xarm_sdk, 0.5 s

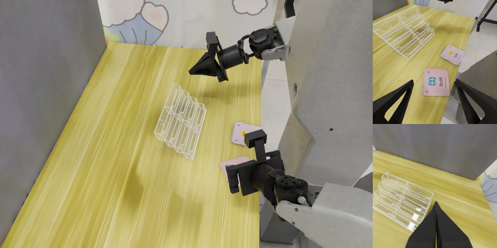R 359 -185 130, 90 19 -39, 27 -95 15, 0. L 200 80 74, 34 -72 -61, -90 -43 1, 89. Camera 290 517 740, 8 -63 -77, -99 -12 0
right.set_servo_cartesian([359.0, -185.0, 130.2, 158.3, -65.3, 35.7])
right.set_gripper_position(0)
left.set_servo_cartesian([199.6, 80.2, 73.6, 178.7, -52.7, -63.3])
left.set_gripper_position(840)

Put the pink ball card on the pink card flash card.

right.set_servo_cartesian([358.9, -184.8, 130.0, 158.2, -65.2, 35.8])
left.set_servo_cartesian([192.8, 87.5, 78.7, 178.3, -51.8, -63.4])
left.set_gripper_position(850)
